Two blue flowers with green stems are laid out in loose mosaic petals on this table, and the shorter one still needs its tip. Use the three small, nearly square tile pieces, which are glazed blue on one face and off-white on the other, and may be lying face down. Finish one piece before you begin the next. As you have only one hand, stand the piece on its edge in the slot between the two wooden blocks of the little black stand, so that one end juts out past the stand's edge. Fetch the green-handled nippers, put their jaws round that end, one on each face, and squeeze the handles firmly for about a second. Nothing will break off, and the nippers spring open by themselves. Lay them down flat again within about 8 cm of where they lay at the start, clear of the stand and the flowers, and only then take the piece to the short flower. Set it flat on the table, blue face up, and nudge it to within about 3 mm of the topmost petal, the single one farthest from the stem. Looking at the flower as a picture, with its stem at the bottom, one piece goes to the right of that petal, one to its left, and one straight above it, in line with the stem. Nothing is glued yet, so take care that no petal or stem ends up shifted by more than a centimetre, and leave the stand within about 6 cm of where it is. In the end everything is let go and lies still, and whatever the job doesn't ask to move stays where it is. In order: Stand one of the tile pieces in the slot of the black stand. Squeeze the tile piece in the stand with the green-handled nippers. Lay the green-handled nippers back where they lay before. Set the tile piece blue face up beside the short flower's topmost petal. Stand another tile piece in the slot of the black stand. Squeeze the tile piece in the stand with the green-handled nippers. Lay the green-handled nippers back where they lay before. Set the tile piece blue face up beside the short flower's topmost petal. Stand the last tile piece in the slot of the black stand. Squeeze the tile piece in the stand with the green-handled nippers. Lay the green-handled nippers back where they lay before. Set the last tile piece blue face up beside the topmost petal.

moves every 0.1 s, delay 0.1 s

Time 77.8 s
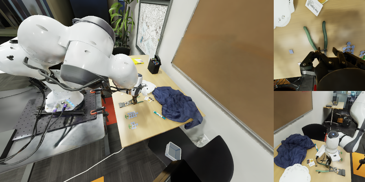C547 R508683378499600499518499402049e466533313

R508504500500505500487
R506504501500503500500
R504503502
R504502502
R504501502
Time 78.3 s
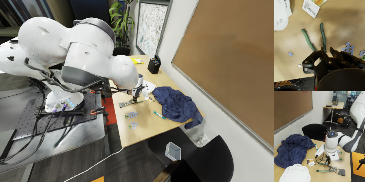C547 R509683377499600499516499401036e466534313

R504501502
R503501502
R502500502
R502500502
R501499502
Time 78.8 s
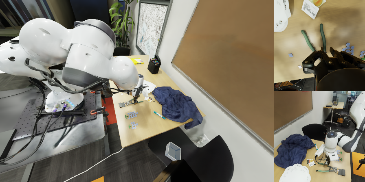C547 R510684378499600499514499401036e466534313

hold
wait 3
R498503500500495500500
R496506502500491500500
R496506502500491500500
R497508501500492499500
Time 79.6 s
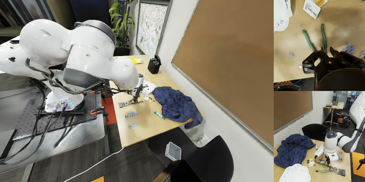C547 R509684379499600499517500402036e466535313

R500510499500494499500
R501510497500495499500
R502511497500496499500
R503512497500496499500
R503511497500496498500
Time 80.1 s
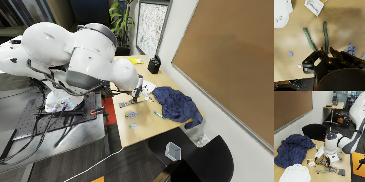C547 R509687379498600499519500402036e467537313

R503509498500496498500
R503506498500496498500
R503504498500497498500
R503503498500497498500
R503503498500497498500
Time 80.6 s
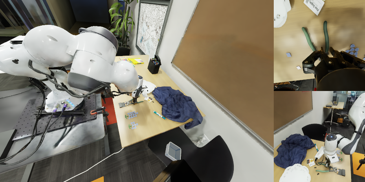C547 R509688379499600499520499402036e467538313

R502502499
R501501500
hold
hold
hold
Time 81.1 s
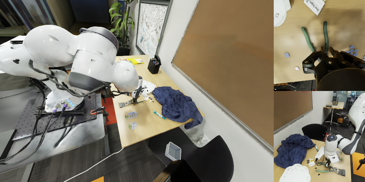C547 R509689379500600499522499402036e467539314

hold
hold
R500500500500500500464
R500500500500500500464
R500500500500500500467
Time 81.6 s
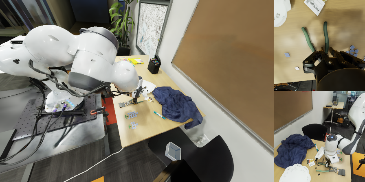C547 R509689379500600499522499402024e467539314

R500500500500500500476
R500500499500500500485
R500500500500500500485
R500500500500500500485
hold
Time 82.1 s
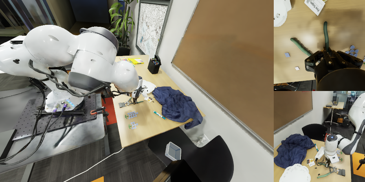C547 R509689379500600499522499403015e467539314

hold
hold
hold
hold
hold
hold
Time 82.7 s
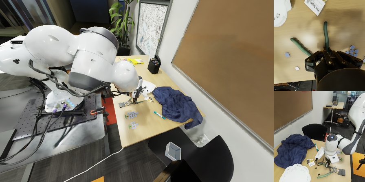C547 R509689379500600499522499403015e467539314

hold
hold
hold
hold
hold
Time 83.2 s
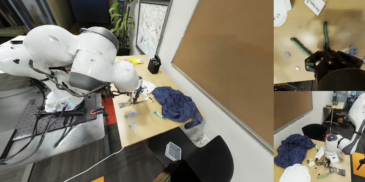C547 R509689379500600499522499403015e467538314

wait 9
R501499500
R504495501
R507492503
R509487504
R511482504
R509475505
R506470504
R499467510499502502490
R491467515499503502490
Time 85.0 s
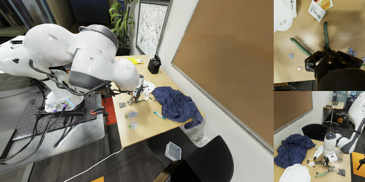C547 R514685382502600501523501403015e467537315

R480472525498505503490
R473478532498507503490
R471483533497508502490
R470486535497509502490
R471488535496510501490
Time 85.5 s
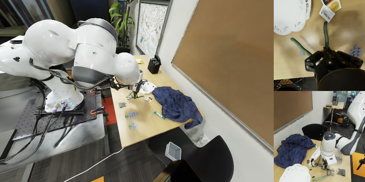C547 R507680394500600503518503402015e468535319

R473488536496510501490
R480488525496508500490
R481489525497508500490
R480490527497509500490
R477490532497510500490
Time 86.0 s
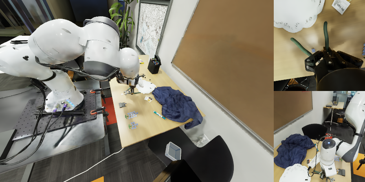C547 R499680407499600502510502401015e470534328

R481491525497508500490
R480492529497508500490
R480493531498508500490
R478494536498509500490
R483495529498508499490
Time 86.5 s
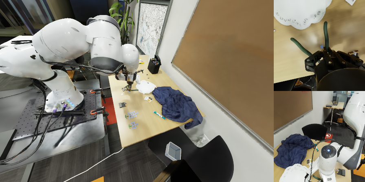C547 R491679419499600501503501400015e471535336

R483496532498508499490
R484496534499509499490
R483496539499510499490
R488497531499508499490
R487499533499508500490
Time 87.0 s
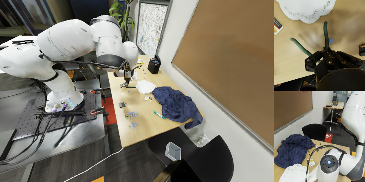C547 R483679432499600501496501400015e472536345

R487500533499509500490
R487501532499509500490
R488505528498508500490
R491508523498508500490
R495508518499507500490
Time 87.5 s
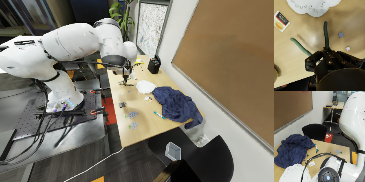C547 R477682442499600500489500401015e472540353

R499509511499506500490
R502510505499505499490
R504509502499504499490
R503509501499504499490
R503508502499503499490
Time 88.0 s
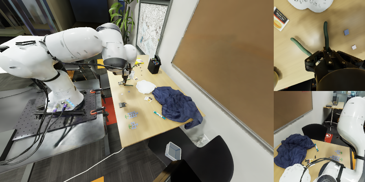C547 R477686444499600500487500401015e472544356

R502505503499503499490
R502504504499503499490
R502503504500503499490
R503501504500503499490
R503500503500503499490
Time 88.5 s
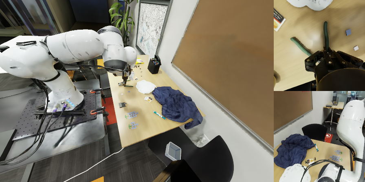C547 R477688444499600500487499401015e472546356

R503498503500503499490
R502497503
R502497503
R502497503
R502497503
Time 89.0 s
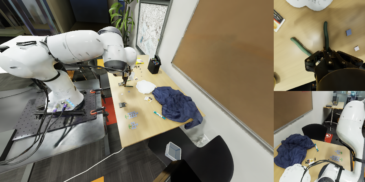C547 R477689444499600500486499401015e472546356

R501497503
R500497502
R500498501
hold
hold
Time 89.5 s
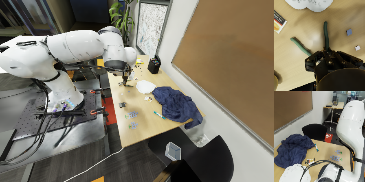C547 R477688445500600500484500401015e472546357

hold
hold
hold
hold
R500499500500500500521
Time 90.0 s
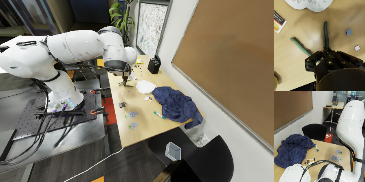C547 R477688444500600499484499401015e472546357

R500499500500500500521
R500499500500500500521
R500501498499500500513
R500502496
R500502496
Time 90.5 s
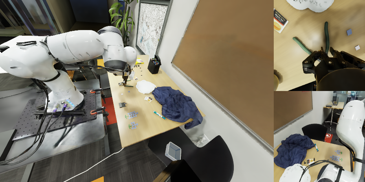C547 R477687445500600499484499401036e472546357

R500502497
R499502498
R499501498
R499501499
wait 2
R499493500
R499485500
R499478500
R499471498501501501500
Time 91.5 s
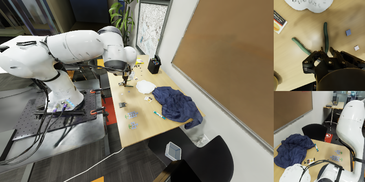C547 R478687445500600499484500401036e472545355

R499471482502507503500
R500473466503512506500
R500479453504516508512
R499484448506519509512
R497487455507517508509
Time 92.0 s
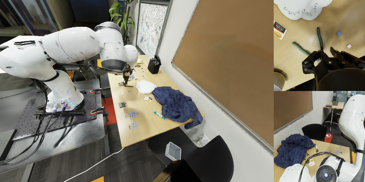C547 R481681435495600502471501404047e472541345

R495489457507517508500
R495490458507517508500
R496491464506516507500
R497490461506517507500
R498490459506518507500
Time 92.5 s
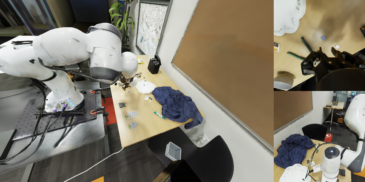C547 R481680419488599512451504413048e471539327

R498490463506516506500
R499490461506516506500
R500490459507517507500
R499490464506516506500
R500490462506516506500
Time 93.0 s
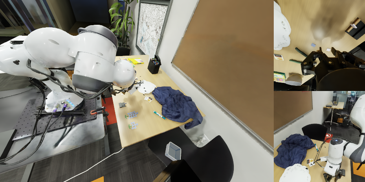C547 R483680404483596521433504426048e466539312

R500490460507517506500
R500491465507514506500
R501491462507515506500
R501491461508515506500
R501492465507514505500
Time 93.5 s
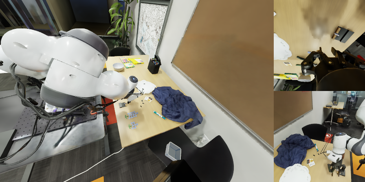C547 R484679389481594530418501443048e459539297

R501493469507512504500
R500494476507510503500
R500495482506508503500
R500496487506507502500
R501496491506506502500
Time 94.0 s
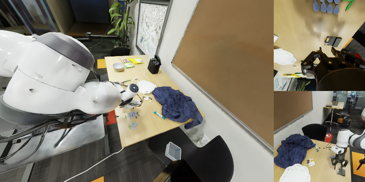C547 R485679377481591536410499456048e451539287

R500497496505504501500
R500499499505502500500
R499502501505501500500
R500504502505501500500
R501506502505501500500
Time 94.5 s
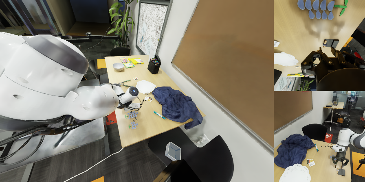C547 R485679373480590538408497460048e449540284

R503506502504500499500
R504504502504500498500
R505502504504500498500
R505501504504500498500
R506501504504500498500
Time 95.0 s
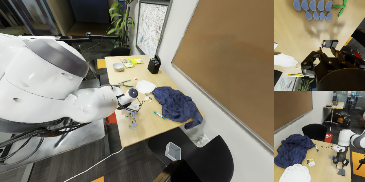C547 R484681373480590539408497460048e448541284

R506501504504499498500
R504501503503500499500
R503501502
R501500502
hold
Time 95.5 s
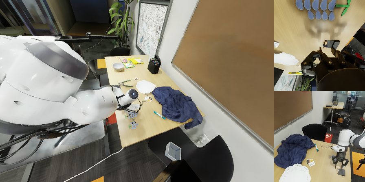C547 R486681374481589542408499460048e448542283

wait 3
R500503499
R500507498499502500500
R500507498
R500510499
R500511500499502500500
R501509501
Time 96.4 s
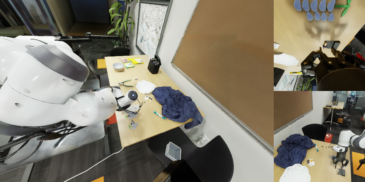C547 R485683373482588543407499462048e448543283

R501510501
R502510501
R502511501
R502512501
R502510501
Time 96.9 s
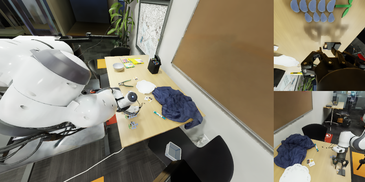C547 R485685373482588544407499463048e448545283

R502508501
R502505501
R501504500
R501503500
hold
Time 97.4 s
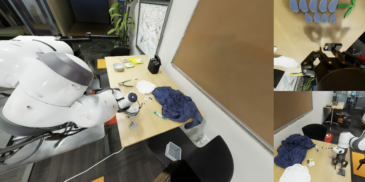C547 R485687373482589543407500462048e449546284

hold
hold
hold
hold
hold
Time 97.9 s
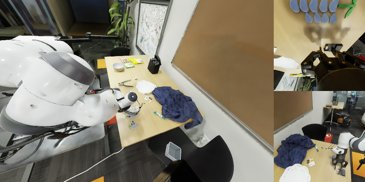C547 R486687374482589542407499463048e450547284

R499499499500500500460
R500499500500500500460
R500499500500500500460
R500499500500500500464
R500499500500500500473
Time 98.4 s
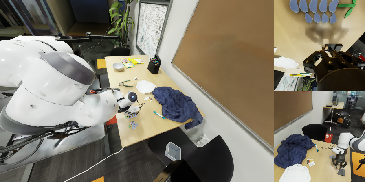C547 R486687374482589542407499463021e450546284

R500499500500500500479
R499499500500500500479
R499499499500500500479
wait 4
R499495499
R498492499
R498487499
R498482499
R498476499
R498473499
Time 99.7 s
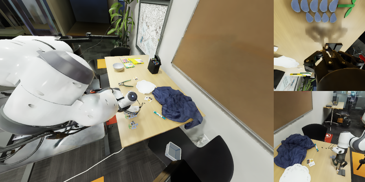C547 R486685374483589542407500463021e449545284

R497478498
R496484498
R494490497
R494493498
R495494499
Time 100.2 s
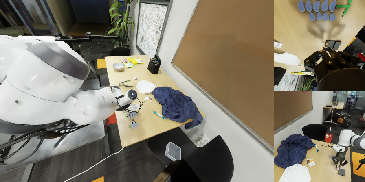C547 R487681374485589543407501463021e448542283

R495495499
R496495498
R497496498
R498497498
hold
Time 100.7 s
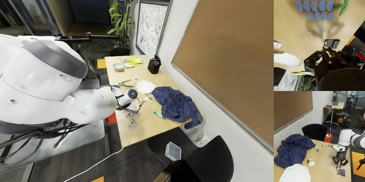C547 R486679373483589542407499464021e448541283

hold
hold
hold
hold
hold
hold
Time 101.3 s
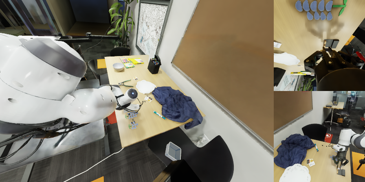C547 R485679373482589542407499463021e447540283

hold
hold
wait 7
R504496496496506502490
R506491491491511504490
R512490481486516507490
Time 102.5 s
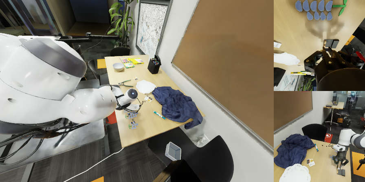C547 R486679373482589542406497466021e448538284

R516490474481519508490
R519491469479519509490
R521493466477520509490
R522495465477520509490
R522497464477521509490
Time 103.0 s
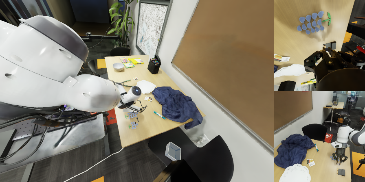C547 R491677364480594528402482491021e450531289

R522499464477521509490
R522500464477521508490
R523500464477521508490
R523499465477521508490
R523499465477521508490
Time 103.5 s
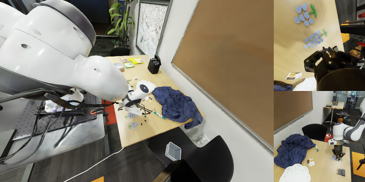C547 R497677352473596511407471521021e455525297

R524498465477521508490
R524498465477521508490
R525499465477521508490
R525499466477521508490
R525500467477522508490
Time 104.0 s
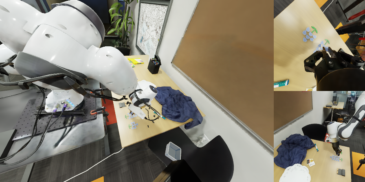C547 R503676339462593495419470550021e459525305

R525501468478522508490
R525504470478522508490
R525506470478522508490
R525508470478522508490
R526509471478522508490
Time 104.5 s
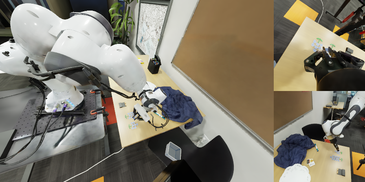C547 R510674327450585484438477575021e465531312

R526509471478522508490
R526511472479522508490
R524513475480520507490
R521514480483517506490
R518517485485514504490
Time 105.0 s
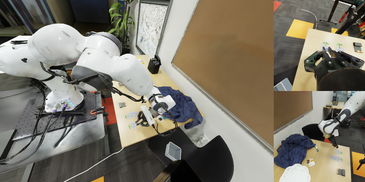C547 R516675317437575481459489590021e469543319

R515518490487511503490
R513517493489509502490
R511514495490507502490
R509513496492505501490
R508512497493504500490
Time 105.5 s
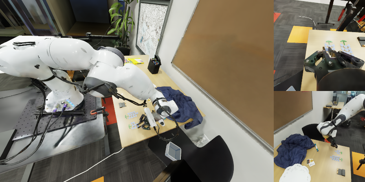C547 R518680315433572481467494594021e471555322

R506512498494503500490
R505512498494503500490
R505509498494502500490
R505506498494502500490
R505503498495502500490
